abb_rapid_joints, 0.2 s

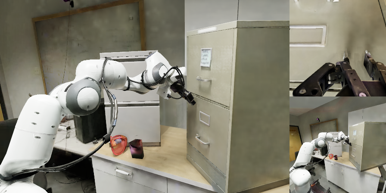R joints 2 27 -17 -73 -18 133 41, 803 -217 397, 48 -44 -76, 68 73 0, 32. Camera -173 -556 680, 81 54 -23, 54 -84 -5
MoveAbsJ [2.0,26.9,-16.9,-73.0,-18.3,133.2,40.6], vmax, fine, tool0;
g_MoveTo 32.0;

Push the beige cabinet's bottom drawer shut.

MoveAbsJ [-1.1,33.4,-15.8,-63.5,-15.2,132.4,36.6], vmax, fine, tool0;
g_MoveTo 31.9;
